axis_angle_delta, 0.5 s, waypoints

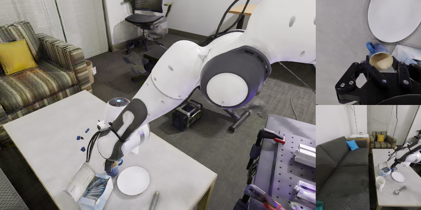R 706 94 64, 18 10 -98, -46 89 1, 63. Camera 247 462 779, 42 -70 -58, -86 -51 0

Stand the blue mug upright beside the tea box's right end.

position: 0.3 -0.1 -1.0; rotation: -0.46 -0.40 -0.79 0.7; gripper: 2.4
